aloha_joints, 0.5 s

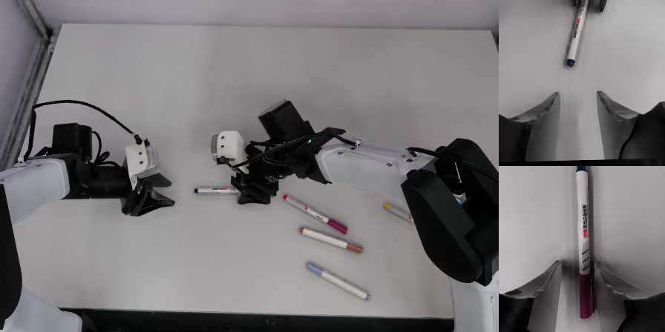R joints 39 123 79 -12 -37 -38, 317 65 20, -4 74 -67, 100 1 -5, 31. L joints 7 96 44 -24 62 73, 297 208 52, 22 -87 -44, -97 -25 1, 33. Camera -21 40 780, 46 1 -89, 3 -100 0
[0.114, 1.672, 0.764, -0.418, 1.079, 1.275, 0.35, 0.684, 2.147, 1.374, -0.214, -0.640, -0.669, 0.33]

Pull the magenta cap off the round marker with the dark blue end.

[-0.058, 1.851, 0.930, -0.410, 1.079, 1.267, 0.34, 0.594, 2.069, 1.153, 0.150, -0.826, -0.595, 0.34]
